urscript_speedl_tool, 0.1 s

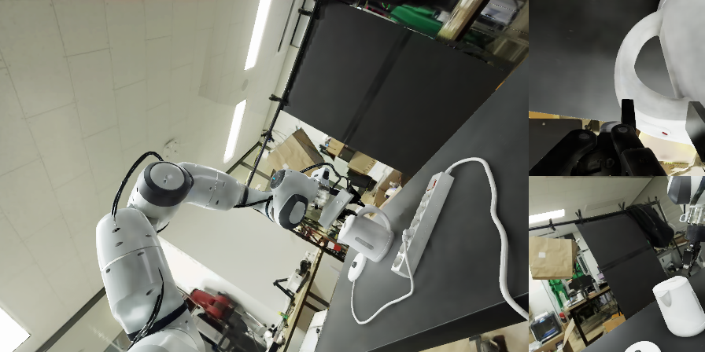R 347 179 924, 30 82 49, -77 -9 63, 40. Camera 345, 29 -17 94, 51 86 0

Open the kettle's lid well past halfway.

speedl(in_tool([-0.038, 0.050, -0.041, -0.01, 0.35, -0.01]), a=5)
rq_move(100)
